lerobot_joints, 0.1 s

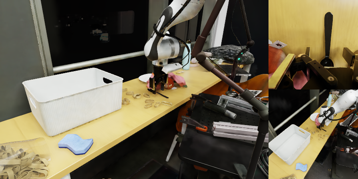R joints 20 45 -32 -115 43 149 -23, 564 -136 20, 0 -1 -100, 31 95 -1, 73. Camera 231 794 430, 44 -82 -38, -88 -47 0
{"j1.pos": 20.5, "j2.pos": 44.7, "j3.pos": -31.6, "j4.pos": -115.3, "j5.pos": 43.2, "j6.pos": 149.2, "j7.pos": -23.4, "grip.pos": 82}

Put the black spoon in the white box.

{"j1.pos": 20.0, "j2.pos": 45.1, "j3.pos": -31.2, "j4.pos": -114.6, "j5.pos": 43.3, "j6.pos": 148.5, "j7.pos": -23.5, "grip.pos": 82}
